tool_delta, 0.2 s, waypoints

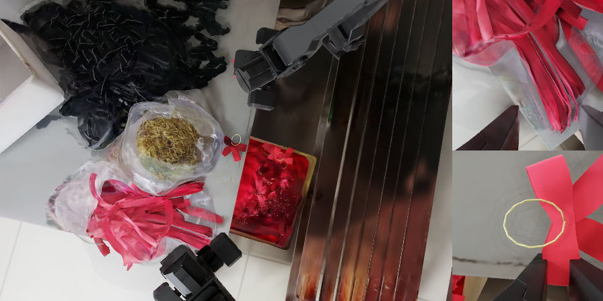R 73 1282 316, -26 96 5, 14 -1 99, 8. L -75 1134 -117, -25 92 30, 76 -1 65, 31. Camera 1322, 0 99 10, 100 0 0

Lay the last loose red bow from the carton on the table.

R495500514498499500492 L500500500501499500501
